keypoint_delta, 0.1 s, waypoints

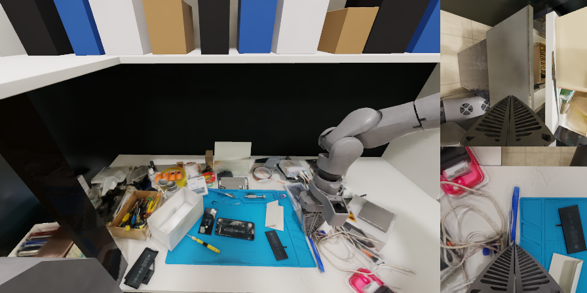R 297 576 352, -1 100 -7, -100 -1 3, 0. L -413 635 106, 4 71 71, 4 -71 71, 0. Base. Camera 831, 0 54 84, 100 1 0

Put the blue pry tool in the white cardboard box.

R499500486501500499501500500 L500500499499500502499500502 B500500500
